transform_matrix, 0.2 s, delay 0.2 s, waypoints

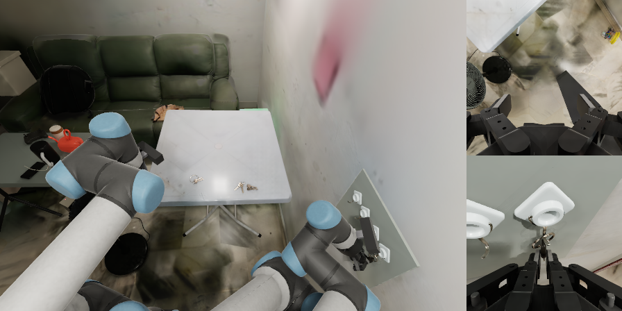R 156 -438 251, -15 -65 -75, -97 22 1, 8. L 335 254 373, 1 1 -100, -64 -77 -1, 85. Camera -65 -12 975, 68 -3 -73, -4 -100 1
right matrix: -0.161 -0.975 -0.155 0.156 -0.729 0.223 -0.648 -0.438 0.666 0.008 -0.746 0.251; gripper: 0.008
left matrix: 0.767 -0.641 0.008 0.335 -0.642 -0.767 0.006 0.254 0.003 -0.010 -1.000 0.373; gripper: 0.085

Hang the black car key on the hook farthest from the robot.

right matrix: -0.169 -0.974 -0.150 0.156 -0.723 0.226 -0.653 -0.415 0.670 -0.002 -0.742 0.279; gripper: 0.000
left matrix: 0.767 -0.641 0.008 0.335 -0.642 -0.767 0.006 0.254 0.002 -0.010 -1.000 0.373
